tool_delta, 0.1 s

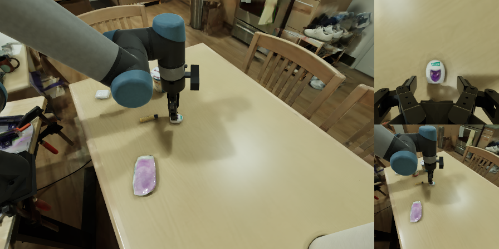R -44 470 448, -1 100 0, -2 0 -100, 66. Camera 530, 0 78 63, 100 0 0

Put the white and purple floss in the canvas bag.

R504497531500500500501
